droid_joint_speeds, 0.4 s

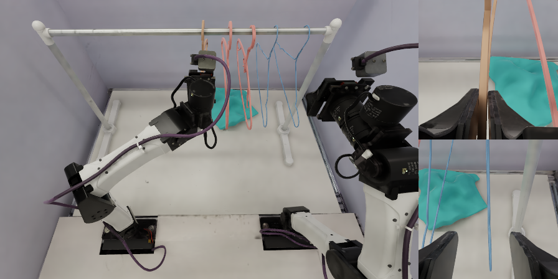R joints 5 58 100 -52 4 2, 256 -288 474, 98 1 -18, 1 -100 0, 44. L joints -55 93 100 -12 -53 -3, 371 23 413, 100 -2 -7, -2 -100 -2, 6. Camera -105 14 851, 52 -2 -86, -2 -100 2

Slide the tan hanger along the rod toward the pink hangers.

[0.00, 0.00, 0.00, 0.00, 0.00, 0.00, 0.49, 0.00, 0.00, 0.00, 0.01, 0.00, 0.00, 0.78]
